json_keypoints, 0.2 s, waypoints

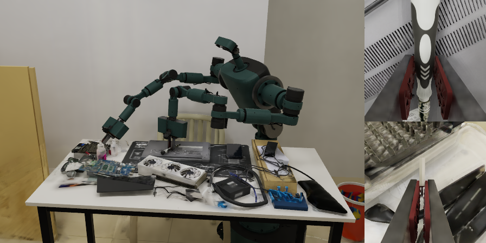R 768 -119 31, 72 25 -64, 33 -95 1, 3. L 454 68 41, 7 5 -100, 57 -82 0, 14. Camera 984 1674 794, -32 -88 -34, -94 34 0
{"right": {"points": [680.7, -148.7, 108.0, 763.9, -108.5, 30.6, 771.3, -129.8, 30.7]}, "left": {"points": [444.9, 61.9, 160.6, 463.4, 53.6, 41.1, 443.8, 81.5, 41.0]}}

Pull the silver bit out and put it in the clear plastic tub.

{"right": {"points": [680.3, -148.2, 102.9, 763.4, -108.8, 25.2, 770.0, -127.7, 25.2]}, "left": {"points": [445.3, 62.2, 160.4, 459.5, 59.4, 40.9, 447.9, 75.8, 40.8]}}
